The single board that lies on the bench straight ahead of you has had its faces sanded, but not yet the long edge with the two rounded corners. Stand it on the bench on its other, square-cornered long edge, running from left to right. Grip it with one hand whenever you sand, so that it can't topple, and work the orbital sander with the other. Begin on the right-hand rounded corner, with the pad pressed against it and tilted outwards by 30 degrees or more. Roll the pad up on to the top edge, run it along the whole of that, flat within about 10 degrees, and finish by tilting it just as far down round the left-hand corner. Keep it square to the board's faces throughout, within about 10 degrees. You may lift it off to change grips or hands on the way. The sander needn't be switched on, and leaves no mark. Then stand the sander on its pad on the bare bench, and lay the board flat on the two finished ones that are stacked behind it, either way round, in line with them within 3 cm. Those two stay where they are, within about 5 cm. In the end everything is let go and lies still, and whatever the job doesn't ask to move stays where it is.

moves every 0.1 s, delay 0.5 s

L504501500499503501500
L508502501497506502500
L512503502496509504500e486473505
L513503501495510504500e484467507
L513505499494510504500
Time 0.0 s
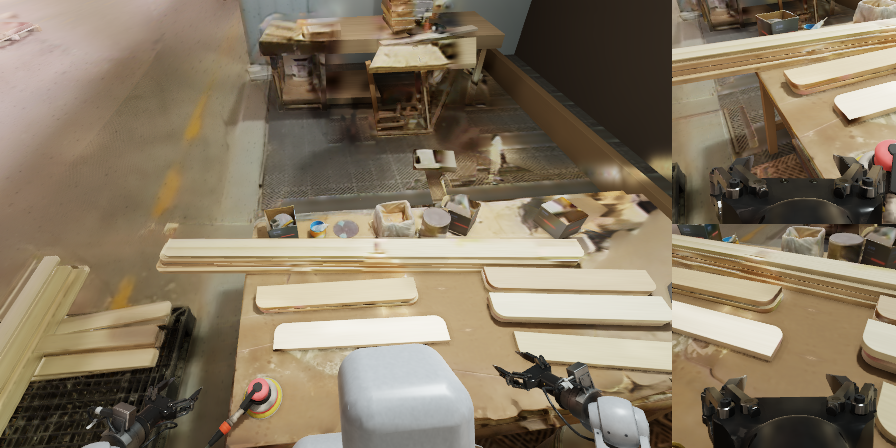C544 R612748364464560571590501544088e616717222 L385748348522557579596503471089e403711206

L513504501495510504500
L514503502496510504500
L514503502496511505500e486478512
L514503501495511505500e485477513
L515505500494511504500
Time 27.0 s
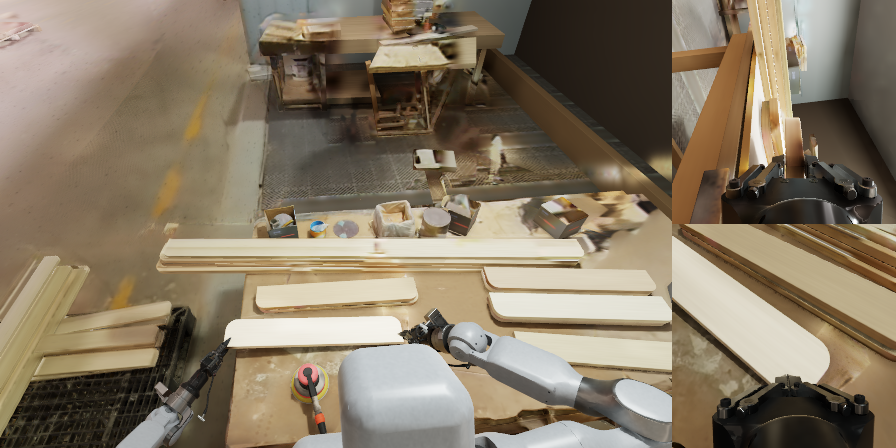C544 R541772395453576546570500571000e642687303 L401774393547498588509401493019e368707269

R496493488500497500500 L511484501505501502490
R498496492 L507488501504501502490
R497495493501498501500 L508490501504501501490
R496494490501497501500 L511489501505501502490
R494494488500497501500 L514488501506501502490
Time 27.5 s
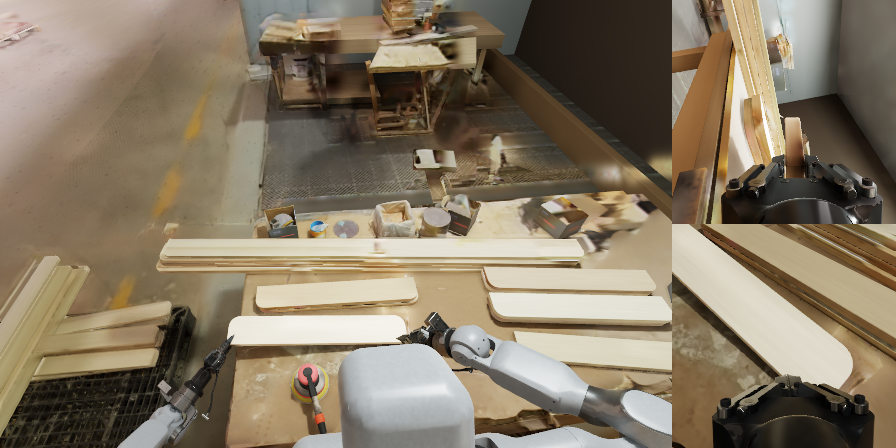C544 R539769390451575543566500575000e643689298 L405769393548493588513402485019e368706269

R494493488500497500500 L515488502507501501490
R495493488500497500500 L515488502506501501490
R495492489501497501500 L515488502506501501490
R495493491501497501500 L513488502506501501490
R493494491500497500540 L514491501506503501490
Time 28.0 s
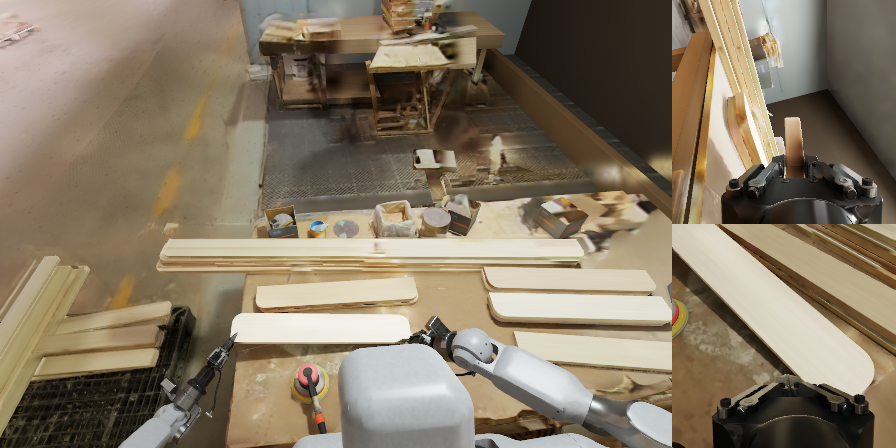C544 R537766384448575541562500578000e643692294 L409765393549489586516404479019e368705269

R492495492500498500540 L515493501506505502490
R491495491501498500540 L515494502506506502490
R491496491501498500540 L515495502506506502490
R492496492500498500540 L513495502505505502490
R491497494500498500534 L513495502504505503490e503514499
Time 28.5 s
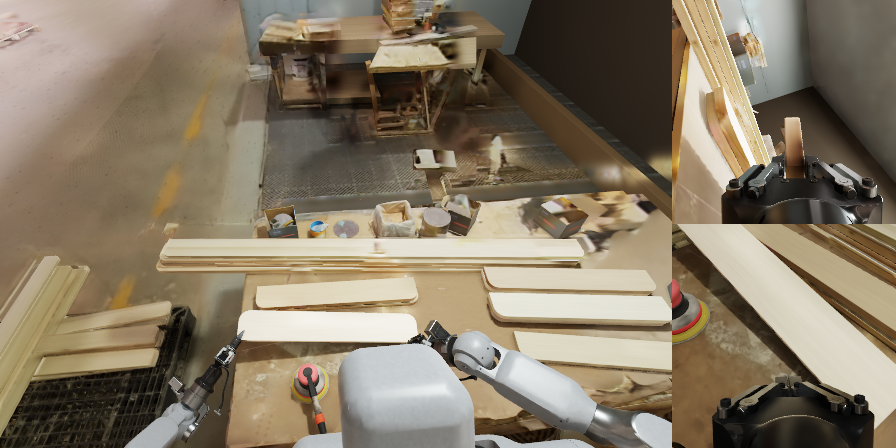C544 R534763379446575538558500582004e644695291 L415761393551482584518406470019e368708269

R489497496501498500519 L514495501505506503490e503515500
R488498495501498500507 L514497501505506503490
R488499494 L514498501505507503490
R492500495 L510497501504505502490
R491500496 L509497501503504502490
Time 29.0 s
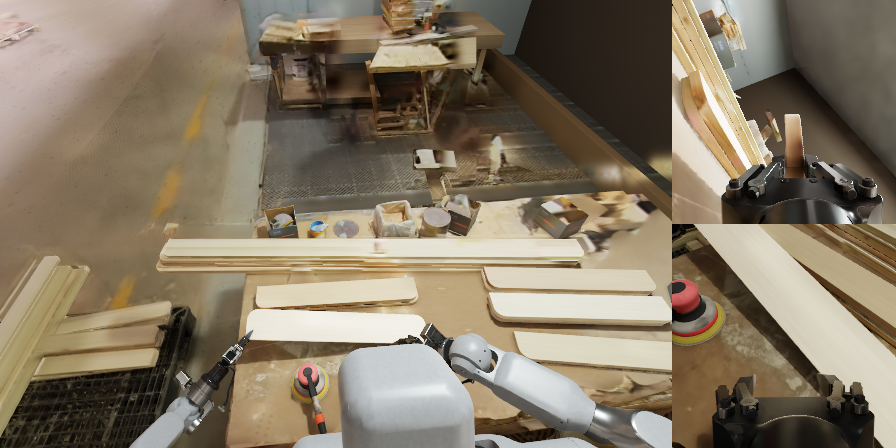C544 R530761375444574537555500583074e644694292 L423760393560478577518410460019e369714271

R488500496500499501500 L513497500504506504490
R486500495 L516497500505507504490
R487500495e491471519 L515497501505507504490
R491500496e492473514 L510498501503504502490
R493501497 L510497501504504503490
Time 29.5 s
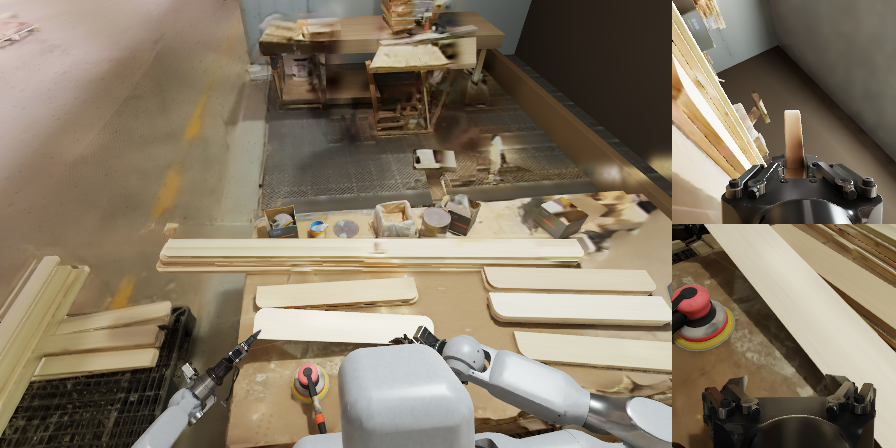C544 R525761373444574536554499584087e643689297 L429759393568476569517414453019e370719272

R489500497500499500500 L514498500505506504490
R486500495 L515497501505507504490
R486500495e486477519 L515497500505506504490
R491500496e490481512 L509497501503504503490e503509502
R493501497500498500500 L510498500503504504490e504510503
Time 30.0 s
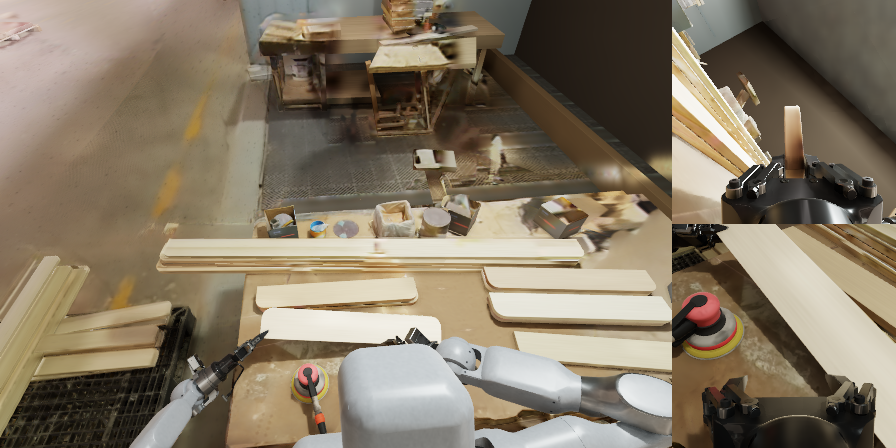C544 R518760372443573536553500585087e639678306 L435759392576476560517418445019e372724275

R490500497 L512498500505505505490
R488500497 L515499499505507505490
R489500497 L513498501504506504490
R488500495 L513498500505506505490
R486500495501499500500e486488516 L514499499506507507490
